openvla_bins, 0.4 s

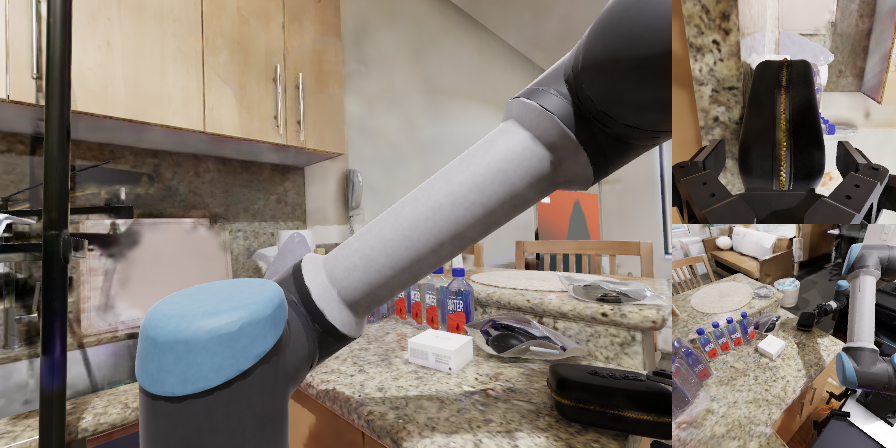R 420 246 426, -52 4 85, -4 -100 2, 85. Camera 280, -4 -100 2

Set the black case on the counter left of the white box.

128 128 128 128 128 128 135
